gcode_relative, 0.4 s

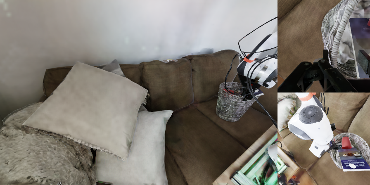R 351 -414 273, 13 -15 -98, 68 -71 20, 52. Camera 69 722 832, 69 -45 -56, -51 -86 6

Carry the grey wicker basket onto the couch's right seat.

G91 G1 X-3.3 Y3.9 Z59.8 A0.0 B0.1 C0.0 S52.4
